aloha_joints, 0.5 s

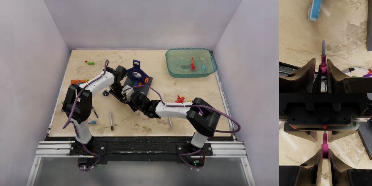R joints 59 99 54 9 11 2, 259 69 78, 56 58 -59, 75 -66 6, 12. L joints -28 107 80 -61 7 -76, 278 98 71, -5 -12 -99, 76 -65 4, 23. Camera -155 12 954, 48 0 -87, 0 -100 0
[-0.480, 1.872, 1.394, -1.066, 0.125, -1.333, 0.26, 1.028, 1.728, 0.950, 0.153, 0.189, 0.042, 0.14]

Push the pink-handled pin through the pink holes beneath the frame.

[-0.474, 1.857, 1.477, -1.149, 0.126, -1.322, 0.26, 1.028, 1.728, 0.951, 0.153, 0.189, 0.042, 0.00]
